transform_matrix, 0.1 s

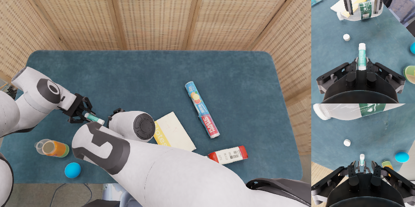R 419 196 129, 18 54 -82, -95 31 -1, 51. L 467 307 50, -16 -46 -87, -93 36 -2, 23. Camera 251 -15 857, 35 2 -93, 8 -100 0
right matrix: -0.254 -0.950 0.183 0.419 -0.784 0.313 0.536 0.196 -0.566 -0.008 -0.824 0.129; gripper: 0.051
left matrix: -0.325 -0.932 -0.157 0.467 -0.809 0.360 -0.464 0.307 0.489 -0.024 -0.872 0.050; gripper: 0.023

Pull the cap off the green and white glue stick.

right matrix: -0.289 -0.938 0.194 0.433 -0.769 0.348 0.536 0.223 -0.570 0.005 -0.822 0.104
left matrix: -0.300 -0.936 -0.182 0.468 -0.811 0.351 -0.467 0.314 0.501 0.007 -0.865 0.067; gripper: 0.000
